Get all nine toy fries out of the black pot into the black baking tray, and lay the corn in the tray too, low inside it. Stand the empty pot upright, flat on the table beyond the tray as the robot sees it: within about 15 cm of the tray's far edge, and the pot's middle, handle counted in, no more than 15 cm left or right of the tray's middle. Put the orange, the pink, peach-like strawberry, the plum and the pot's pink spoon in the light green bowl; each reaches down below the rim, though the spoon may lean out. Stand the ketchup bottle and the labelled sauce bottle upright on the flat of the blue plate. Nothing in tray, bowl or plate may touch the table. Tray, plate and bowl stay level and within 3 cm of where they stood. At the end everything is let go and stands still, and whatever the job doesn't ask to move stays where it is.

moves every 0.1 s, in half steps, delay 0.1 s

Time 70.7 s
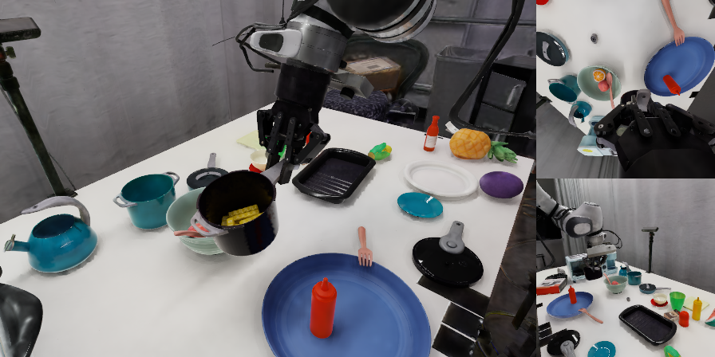C533 R503574365473594479569503427027e622468338

R539488577511498491490
R545488589513498490490
R536488574509498491490
R538488575509498491490
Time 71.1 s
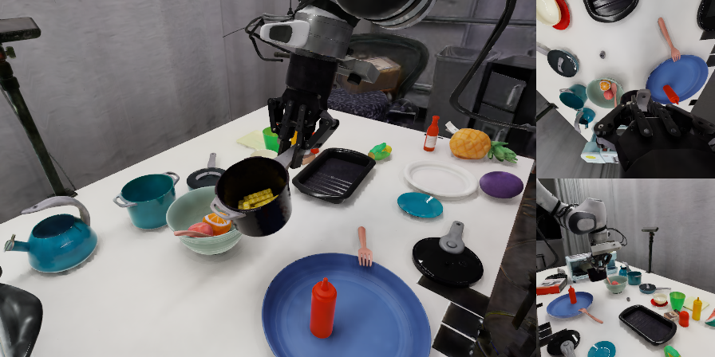C533 R509573375477596484569504427027e624467338

R540488578511496491490
R545486589513496490490
R536488574510496493490
R538488575512496492490
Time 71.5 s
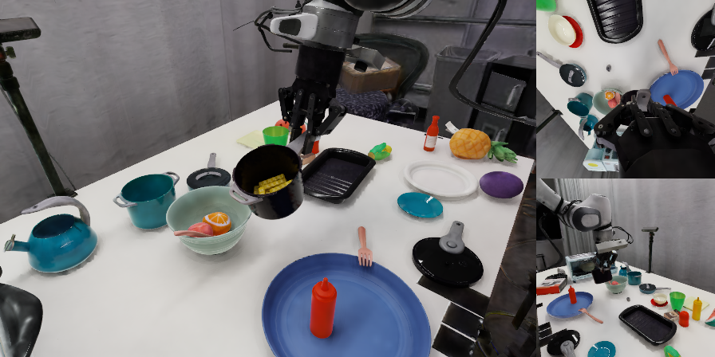C533 R514572385481597488569505428027e625467340

R541488580513494490490
R547486589514494487490
R538488573511496491490
R537488576513496490490
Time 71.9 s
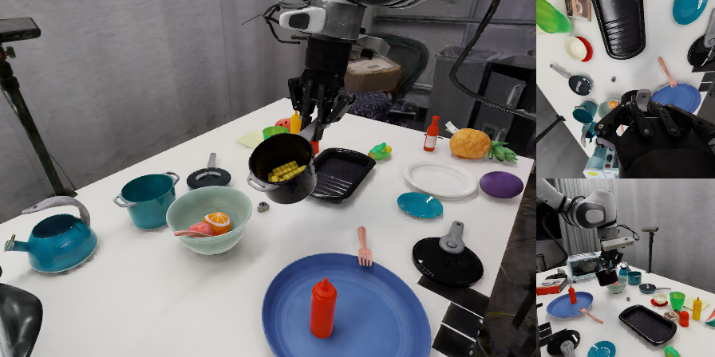C533 R520571395485599493570506429027e626467341

R541490580514494487490
R545488589516494486490
R535490572512494488490
R535492576512496488490
